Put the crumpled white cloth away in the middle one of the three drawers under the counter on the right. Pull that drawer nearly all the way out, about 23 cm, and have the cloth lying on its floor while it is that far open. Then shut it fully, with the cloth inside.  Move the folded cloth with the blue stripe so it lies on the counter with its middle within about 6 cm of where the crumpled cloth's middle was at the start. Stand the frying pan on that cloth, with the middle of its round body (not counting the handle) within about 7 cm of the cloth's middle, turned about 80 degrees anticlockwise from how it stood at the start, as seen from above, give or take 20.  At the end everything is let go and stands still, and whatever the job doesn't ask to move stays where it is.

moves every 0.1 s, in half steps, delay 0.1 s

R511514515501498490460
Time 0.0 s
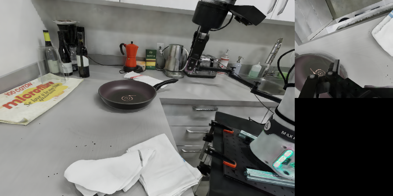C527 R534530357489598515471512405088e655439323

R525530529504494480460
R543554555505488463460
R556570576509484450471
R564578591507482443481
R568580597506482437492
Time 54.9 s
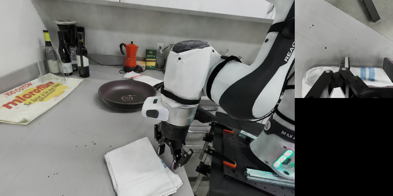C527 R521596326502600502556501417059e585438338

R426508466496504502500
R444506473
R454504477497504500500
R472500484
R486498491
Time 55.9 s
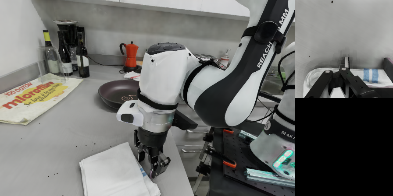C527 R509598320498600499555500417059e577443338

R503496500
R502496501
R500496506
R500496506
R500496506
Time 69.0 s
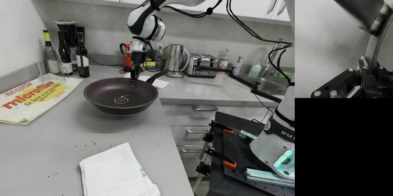C527 R488575422492592462481461410006e573458379

R494484340498448499495
R495486341498448499495
R494488343498450499495
R496488344498450499495
R494490346498450499495
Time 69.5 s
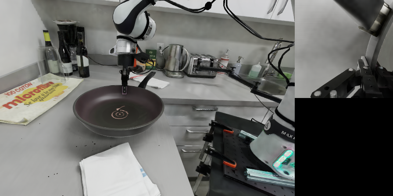C527 R479574391505592462512461409006e570455369

R495492349498452499495
R493494350498452499495
R491496353497452497495
R489498355498452496495
R482502357498454496495
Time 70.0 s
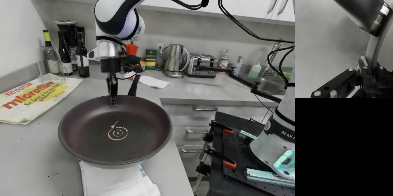C527 R474574366514592464535461415006e566455362

R475504359498454496495
R470508359497454497495
R469518366497456497495
R470526375497456497495
R478546408498466496495
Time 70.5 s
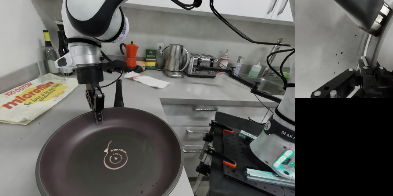C527 R468574339522592469556462426006e561459355

R486564439498474496495
R496568471498484496495
R501568490497490497495
R500558497497492497495
R501548496497492500495
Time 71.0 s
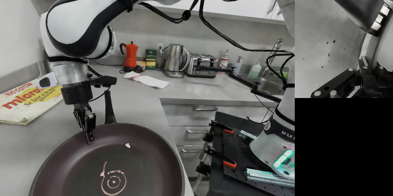C527 R466584330527592472562461432006e554466352

R502530494497492500495
R504516493497494500495
R504510493500494500495
R505508494
R506510492500494500495
R506510492498494499495
R506510492
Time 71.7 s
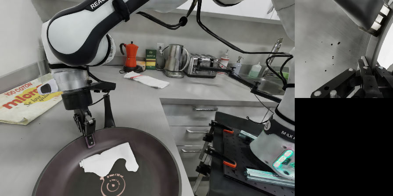C527 R465588330527592471563461433006e552469353

R506510492
R507508495
R507506495
R505506497
R506506500
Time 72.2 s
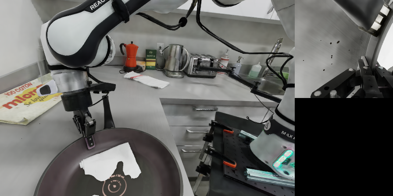C527 R465588330527592471565460435006e552469352

R506506500
R504504501
R504504501
R504504501
R504504501
R504504501
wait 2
R502502501500500500540
R502502501500500500540
R500502500502500501539
R492500501502502504529
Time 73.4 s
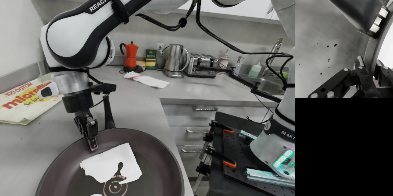C527 R467589329529591471564459435022e552470352

R492500501502502504519
R492498501502502504509
R490498502
R492498501
R496498502
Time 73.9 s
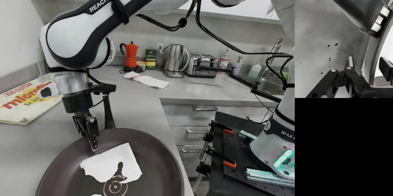C527 R466589329529591471564460435046e552470352

hold
hold
hold
hold
hold
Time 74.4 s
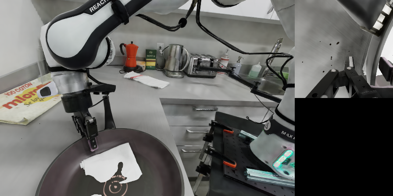C527 R466589329528592472564460434046e553469352

hold
R488454514
R477410527
R466370537511498512500
R462348541522498521500
R479386532520498517500
R499434520515498507500
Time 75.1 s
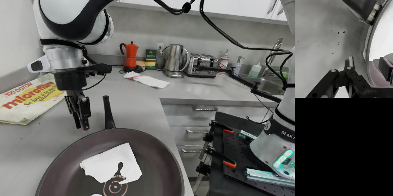C527 R459572334520595476567469432046e556464351

R514482512508498499500
R518512510505498497500
R517518511504498495500
R511514512504498495500
R504508508
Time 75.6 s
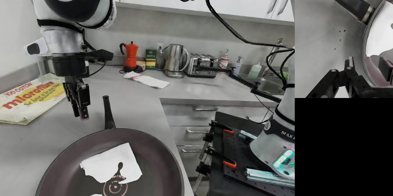C527 R460566335518596480567473431046e559459350

R500502503
hold
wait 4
R497500497
R496500499
R494498498
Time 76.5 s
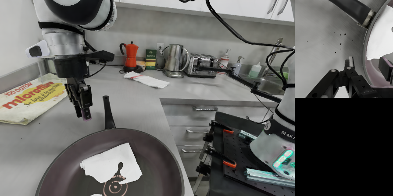C527 R460567336519596481567473431046e559459350

R494498498
R496498499
hold
hold
hold
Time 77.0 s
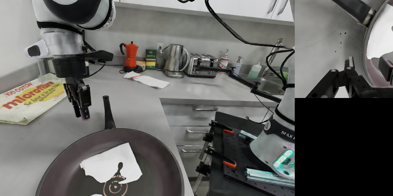C527 R460567336519596481567473431046e559459350

done
